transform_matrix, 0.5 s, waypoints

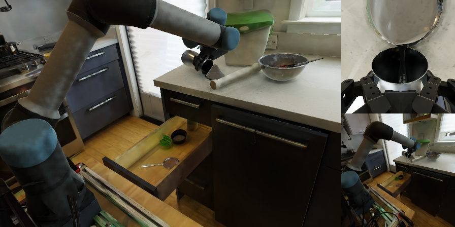R 833 73 45, 27 46 -84, -95 27 -16, 68. Camera -89 -564 438, 62 61 -50, 65 -75 -12
matrix: -0.154 -0.951 0.269 0.833 -0.845 0.267 0.462 0.073 -0.512 -0.156 -0.845 0.045; gripper: 0.068

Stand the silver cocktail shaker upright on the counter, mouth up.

matrix: -0.134 -0.945 0.298 0.833 -0.780 0.286 0.557 0.076 -0.611 -0.158 -0.775 0.051; gripper: 0.028
